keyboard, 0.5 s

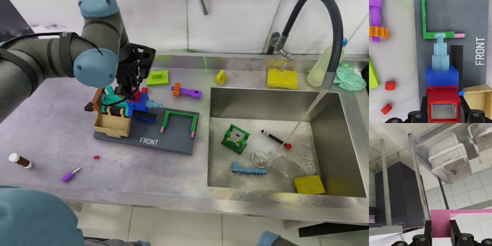R -246 702 -372, -81 51 28, -42 -19 -89, 25. L -187 596 441, 1 100 1, -20 1 -98, 36. Camera 1020, -4 88 48, 100 4 0

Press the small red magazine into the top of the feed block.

R> x25 L> f1 z14
